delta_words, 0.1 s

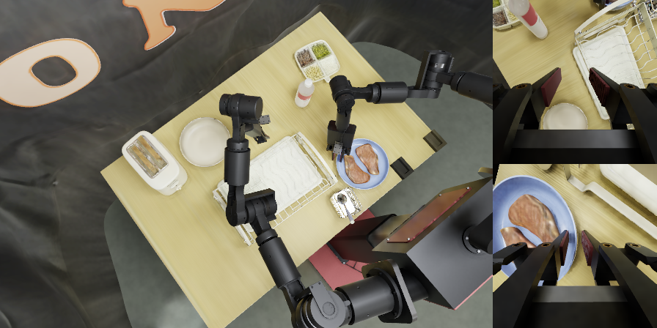R 350 1444 334, 13 95 -28, -93 22 29, 23. L 48 1249 389, 32 94 10, 18 4 -98, 49. Camera 1475, -1 98 21, 100 1 0

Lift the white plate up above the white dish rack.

R left 3 up 21 away 5 tipaway 0 open 2 L right 0 tipaway 0 open 2
